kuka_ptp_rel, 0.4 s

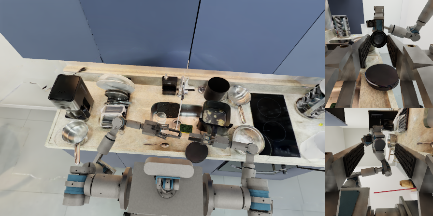R joints 100 -67 -82 -96 108 88 19, 336 -127 396, 14 99 -5, -1 -5 -100, 53. L joints -100 -88 118 -108 -84 72 61, 346 -52 392, -14 -99 -5, -99 14 1, 28. Camera -93 15 1504, 48 3 -88, 8 -100 1

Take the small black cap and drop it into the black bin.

R: PTP_REL {A1 1.41, A2 -3.96, A3 -4.10, A4 -0.49, A5 -4.60, A6 -3.48, A7 0.62}
R: GRIP(55.1)
L: GRIP(19.4)
